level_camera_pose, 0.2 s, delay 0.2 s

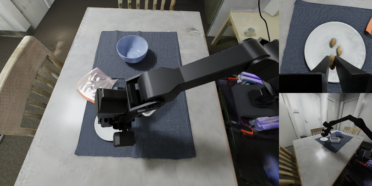R -85 457 115, -47 88 -6, -11 0 99, 9. Camera 527, 0 90 44, 100 0 0
R479614279453588494489500599009

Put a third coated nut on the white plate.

R476626277451587493483499599008
